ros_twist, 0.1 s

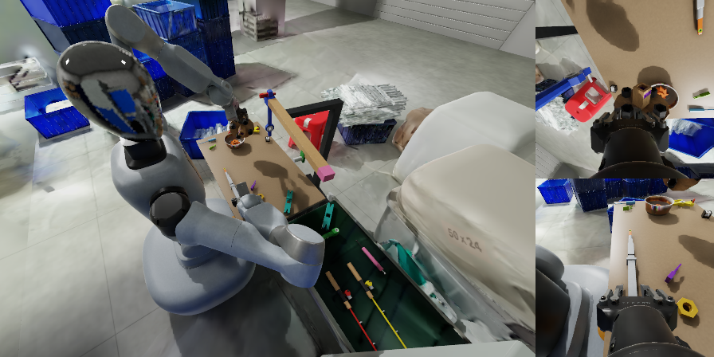R 248 43 413, 4 70 -71, 100 -6 0, 39. L 450 341 622, 45 32 -83, -87 38 -32, 29. Camera 75 -585 1304, 32 57 -76, 87 -49 0

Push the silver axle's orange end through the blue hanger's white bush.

right_twist: {linear: {x: 0.000, y: 0.000, z: 0.000}, angular: {x: 0.00, y: 0.00, z: 0.00}}
right_gripper: {position: 0.000}
left_twist: {linear: {x: 0.000, y: 0.000, z: 0.000}, angular: {x: 0.00, y: 0.00, z: 0.00}}
left_gripper: {position: 0.000}
